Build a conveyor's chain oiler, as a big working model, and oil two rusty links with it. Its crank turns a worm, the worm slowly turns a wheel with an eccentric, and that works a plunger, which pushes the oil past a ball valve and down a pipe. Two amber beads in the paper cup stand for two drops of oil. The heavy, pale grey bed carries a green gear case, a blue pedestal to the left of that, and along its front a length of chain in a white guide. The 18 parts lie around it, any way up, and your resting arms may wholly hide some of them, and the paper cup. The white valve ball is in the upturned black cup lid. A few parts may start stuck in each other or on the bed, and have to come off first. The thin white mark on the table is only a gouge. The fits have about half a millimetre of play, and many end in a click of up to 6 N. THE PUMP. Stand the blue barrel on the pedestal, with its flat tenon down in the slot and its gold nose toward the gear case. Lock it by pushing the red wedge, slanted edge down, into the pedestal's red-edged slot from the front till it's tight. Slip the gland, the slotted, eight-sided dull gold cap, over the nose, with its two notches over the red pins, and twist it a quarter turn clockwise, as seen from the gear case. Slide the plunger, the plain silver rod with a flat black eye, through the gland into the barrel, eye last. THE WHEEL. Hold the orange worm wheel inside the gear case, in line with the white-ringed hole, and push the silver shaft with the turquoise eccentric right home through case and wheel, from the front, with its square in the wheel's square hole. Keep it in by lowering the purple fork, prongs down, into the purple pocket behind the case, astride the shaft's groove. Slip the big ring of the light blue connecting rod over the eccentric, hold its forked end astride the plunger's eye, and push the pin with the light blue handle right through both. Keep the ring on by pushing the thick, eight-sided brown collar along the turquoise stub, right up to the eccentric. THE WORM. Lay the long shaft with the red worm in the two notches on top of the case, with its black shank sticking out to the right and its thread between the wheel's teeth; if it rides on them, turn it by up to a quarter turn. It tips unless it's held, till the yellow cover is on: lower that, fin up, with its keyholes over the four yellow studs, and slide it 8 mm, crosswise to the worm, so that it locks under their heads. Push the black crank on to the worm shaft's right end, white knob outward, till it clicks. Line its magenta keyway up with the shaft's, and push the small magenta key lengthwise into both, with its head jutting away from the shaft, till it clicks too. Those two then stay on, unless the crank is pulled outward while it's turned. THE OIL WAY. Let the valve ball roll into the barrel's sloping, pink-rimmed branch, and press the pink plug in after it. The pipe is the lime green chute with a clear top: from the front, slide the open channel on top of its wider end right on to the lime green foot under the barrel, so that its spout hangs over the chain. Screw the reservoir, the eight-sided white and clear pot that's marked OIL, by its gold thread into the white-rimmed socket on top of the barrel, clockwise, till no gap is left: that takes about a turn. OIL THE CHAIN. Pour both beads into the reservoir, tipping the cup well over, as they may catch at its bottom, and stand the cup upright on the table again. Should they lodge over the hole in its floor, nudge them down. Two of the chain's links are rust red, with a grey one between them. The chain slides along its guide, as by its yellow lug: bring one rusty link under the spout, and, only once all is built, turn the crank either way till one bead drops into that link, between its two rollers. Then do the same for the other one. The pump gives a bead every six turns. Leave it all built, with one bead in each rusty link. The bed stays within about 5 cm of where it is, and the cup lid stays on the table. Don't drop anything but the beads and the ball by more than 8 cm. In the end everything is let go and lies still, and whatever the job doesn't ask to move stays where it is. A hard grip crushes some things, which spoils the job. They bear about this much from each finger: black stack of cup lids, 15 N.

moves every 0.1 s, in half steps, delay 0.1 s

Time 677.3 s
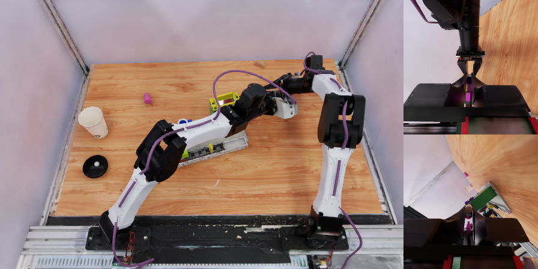C559 R549712420415544530518577439015 L556700408572531562517579441010

R515516465
R513514468
R512512470
R510510474497500498514
R512510475497500498510
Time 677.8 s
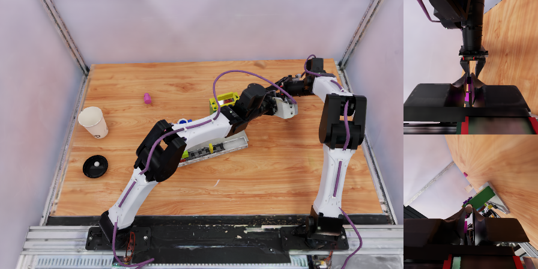C559 R549713419415543530518577439016 L556700408572531562517579441010

R512510475497498498509
R508496474
R507488476497496505500
R506484478496498507500
R500478488496498507500
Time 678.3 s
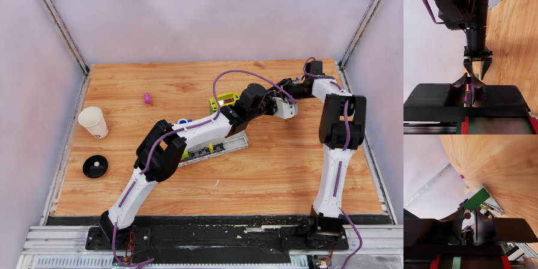C559 R550717417417548530521576438025 L556700408572531562517579441010

R497470501499498506500
R496472511501498507500
R494472519502498505500
R494472527504498505500
R493476528504500505500
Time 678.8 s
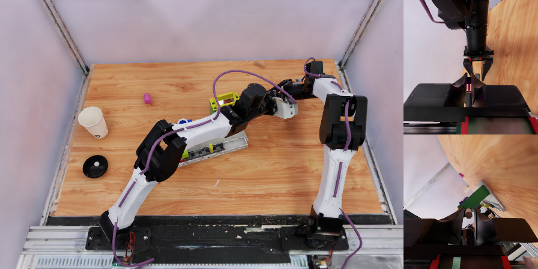C559 R550715416417548529521574437025 L556700408572531562517579441010

R494486527
R493492524
R492492526
R491494525497500505500
R491500520494500506500
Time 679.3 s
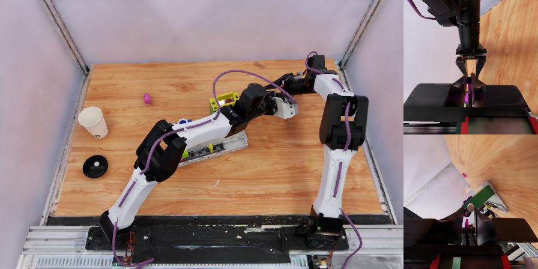C559 R550711418417547531521577440025 L556700408572531562517579441010

R490506517492500507500
R489510515492500507500
R489512515492500507500
R490512513493500505500
R490512513493500505500
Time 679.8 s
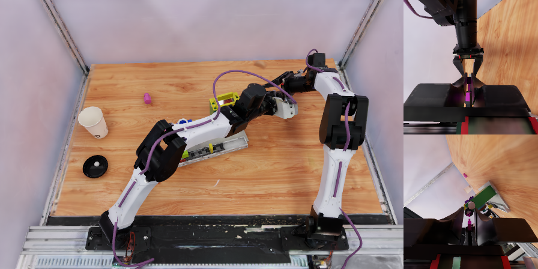C559 R550709419417547531521577440025 L556700408572531562517579441010

R490512513494500506500
R490512510494498506500
R490508506
R491498504
R496492500
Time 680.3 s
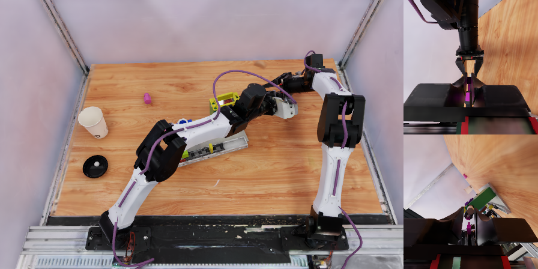C559 R549712421416546529520575437025 L556700408572531562517579441010

R498492499
R501494498
R503494499
R503496499
R503496499
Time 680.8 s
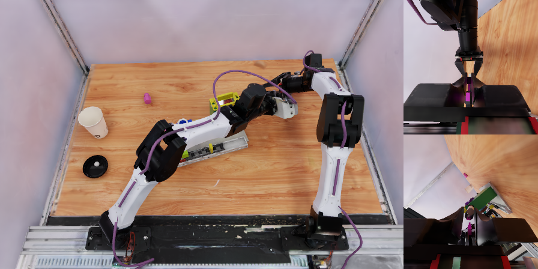C559 R548712421416545528519575437025 L556700408572531562517579441010

R502496501
R502496501
R502496501
R502496501
R502496501
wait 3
R501492503511502501500 L503502495512500502491
R500488504520500505500 L505504491524500507491
R502486505530500508500 L506508490535500511491
R500482504534500510500 L501518489541500514491
R502478505535502511500 L506524485544502516491
